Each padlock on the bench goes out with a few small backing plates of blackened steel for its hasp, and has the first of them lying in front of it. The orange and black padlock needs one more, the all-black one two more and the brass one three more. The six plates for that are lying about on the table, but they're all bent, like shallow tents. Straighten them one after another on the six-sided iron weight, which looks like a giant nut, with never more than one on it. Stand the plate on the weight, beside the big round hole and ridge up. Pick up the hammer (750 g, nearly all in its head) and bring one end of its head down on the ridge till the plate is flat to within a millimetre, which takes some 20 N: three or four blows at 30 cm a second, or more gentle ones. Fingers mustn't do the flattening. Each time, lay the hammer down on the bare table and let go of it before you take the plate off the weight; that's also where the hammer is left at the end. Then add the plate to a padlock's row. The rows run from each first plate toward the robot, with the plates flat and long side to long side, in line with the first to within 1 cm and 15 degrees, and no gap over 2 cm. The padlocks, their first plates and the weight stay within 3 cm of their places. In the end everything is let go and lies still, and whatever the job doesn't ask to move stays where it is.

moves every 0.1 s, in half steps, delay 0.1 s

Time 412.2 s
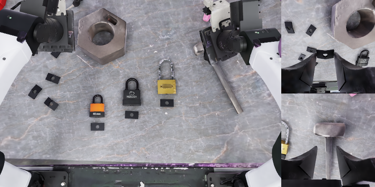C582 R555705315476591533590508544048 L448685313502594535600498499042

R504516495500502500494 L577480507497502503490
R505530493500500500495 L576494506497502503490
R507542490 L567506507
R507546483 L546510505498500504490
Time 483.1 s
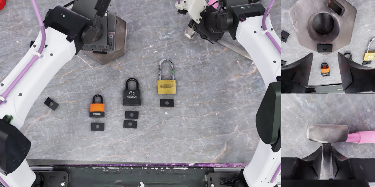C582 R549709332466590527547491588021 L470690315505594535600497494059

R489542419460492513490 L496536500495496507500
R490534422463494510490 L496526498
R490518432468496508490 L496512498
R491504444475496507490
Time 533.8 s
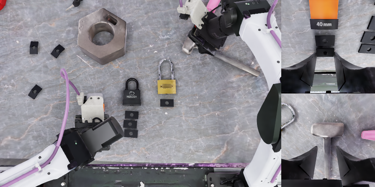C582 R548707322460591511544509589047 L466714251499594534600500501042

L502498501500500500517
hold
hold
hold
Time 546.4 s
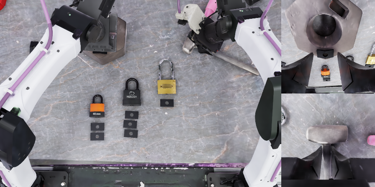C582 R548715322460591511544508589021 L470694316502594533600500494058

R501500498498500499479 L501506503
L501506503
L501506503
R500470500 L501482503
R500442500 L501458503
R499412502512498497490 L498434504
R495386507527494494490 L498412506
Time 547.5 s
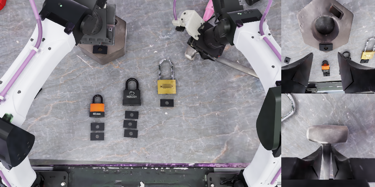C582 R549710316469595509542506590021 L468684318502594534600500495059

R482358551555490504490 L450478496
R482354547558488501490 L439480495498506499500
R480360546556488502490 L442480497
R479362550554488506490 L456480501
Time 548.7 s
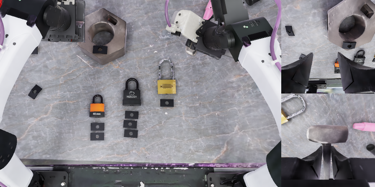C582 R547692315474593526534483593021 L450682318500595532600501497059

R465344557566490509490 L459482509505504498500
R473352558564492508490 L469482506503506497500
R476360557561492509490 L473482506503504497500
R477368558555494513490 L485482504505504498500
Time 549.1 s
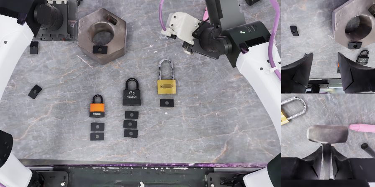C582 R544688315476592531530476593021 L445682318500595531600501497059

R458364556563492510490 L470482504503506497500
R461368555561492509490 L472482503504506495500
R463368556561494511490 L474482504504506495500
R470366559556494516490 L484482502505504498500
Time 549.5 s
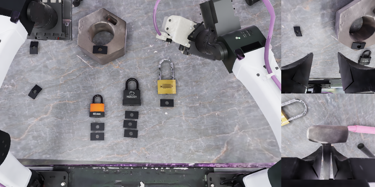C582 R542687314477591534526472592021 L442682319500595531600501497059

R481366564556498516490 L496482500505506498500
R488370564554500517490 L497484501505506498500
R487370562554500517490 L497484501505506498500
R460360557564494512490 L472486505503504497500
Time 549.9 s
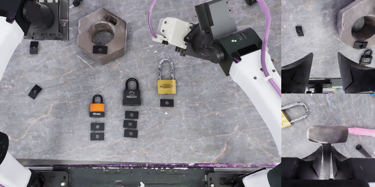C582 R540685315477590536525469592021 L441681319501595531600501496059

R433366550570492508490 L454490506
R408384541573488503490 L438496508
R388414528567486501490 L456500505
R385436525564488499490 L480500502
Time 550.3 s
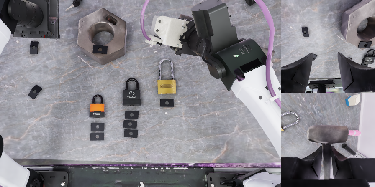C582 R533673317475580554520450584021 L434679320501594533600500496059

R396442529564492499490
R404432537570496500490 L504500500
R404422546575498504490
R400420546576500505490
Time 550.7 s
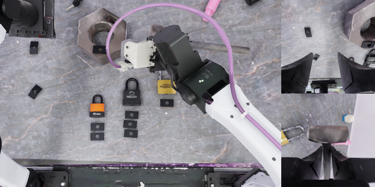C582 R518675313473574562506437577021 L432679320502594533600500495059

R393424546576500506490
R392434543574500506490
R394444539572500505490
R401446533569502506490
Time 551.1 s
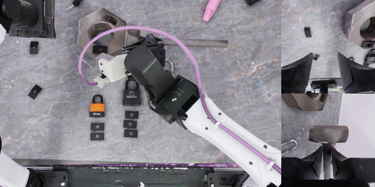C582 R502674313470559575496421561021 L433679320502594533600500494059

R431438534560506513490
R438428532558508516490
R447422532557508520490
R447420532557510520490
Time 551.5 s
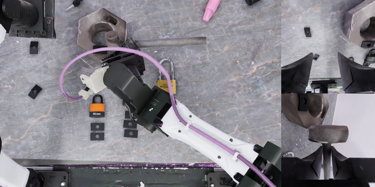C582 R491677313467549581486413547021 L433679320502594533600500494059

R456426527550510521490
R457430519544508519490
R461428516543508523490
R467424516542508524490
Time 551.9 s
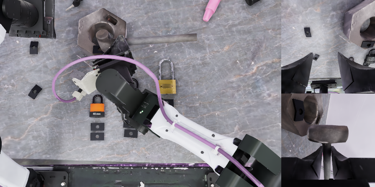C582 R485677314467541585482409537021 L433679320502594533600500494059

R471424518539508526490
R473424517537508525490
R474424515536508527490
R473426512536508527490
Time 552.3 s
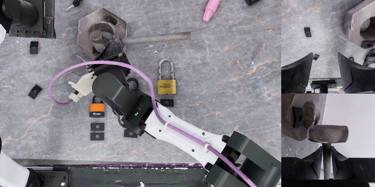C582 R482677315466536587479407530021 L433679320502594533600500494059

R476426511534508528490
R480424511531510529490
R486422512529510530490
R490422513526512531490
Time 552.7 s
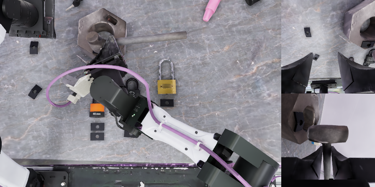C582 R479678315465533588477406526021 L433679320502594533600500494059

R492422514525510533490
R492424514525510533490
R490426513523510532490
R488432512522506529490
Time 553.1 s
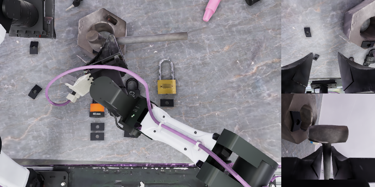C582 R480676315466530589479405524021 L433679320502595533600500494059

R487438510517504527490
R485444509516500524490
R486452507513500521490
R489464504510498517490
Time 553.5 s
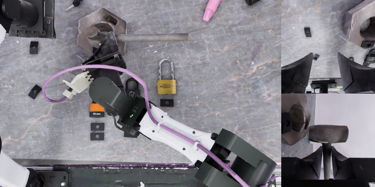C582 R479672316468523592485403519021 L433679320502594533600500494059

R493478501506498511490
R496490500502498505490
R496498498
hold
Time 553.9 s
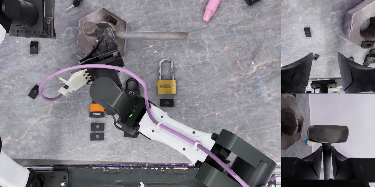C582 R478668317467517593491402515021 L433679320502594533600500494059

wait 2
R498526499
R497550497495498496490
R497572497496498494490
R500592496493498491490
R502606494501498503490
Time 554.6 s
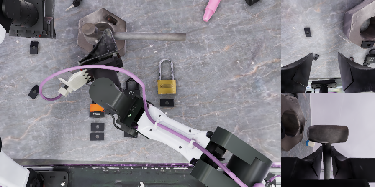C582 R478670317466517593492401515021 L433679320502594533600500494059

R508614492511498516490
R510618491520498530490
R513614490525498539490
R513524490511498520490
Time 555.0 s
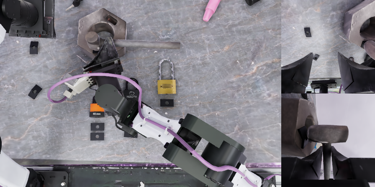C582 R477685318466508594501400509021 L433679320502594533600500494059

R513468486490496487490
R510460487472494458490
R511456485466494448490
R510496487482494475490
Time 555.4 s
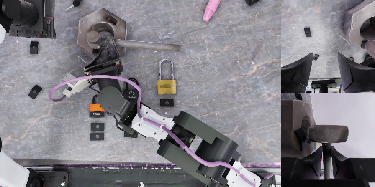C582 R477683318467507594502400508021 L433679320502594533600500494059

R507546490497494497490
R501590492510494517490
R504618491518494529490
R507556488503494508490
